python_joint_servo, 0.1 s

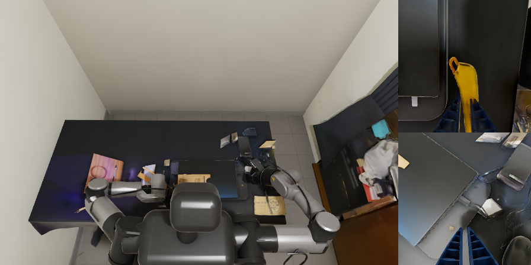R joints 0 -93 13 -112 83 -38 63, 368 -334 158, 40 35 -85, 66 -75 0, 6. L joints -54 56 -75 -127 -123 -65 -86, 231 91 58, 1 -26 -97, -100 -5 1, 11. Camera -96 -41 1402, 51 0 -86, 1 -100 0
right.servo_j([0.006, -1.617, 0.234, -1.952, 1.449, -0.658, 1.099])
right.gripper.move(0.006)
left.servo_j([-0.943, 0.982, -1.305, -2.209, -2.139, -1.132, -1.506])
left.gripper.move(0.011)

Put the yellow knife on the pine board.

left.servo_j([-0.890, 1.181, -1.239, -2.239, -2.077, -1.052, -1.543])
left.gripper.move(0.000)
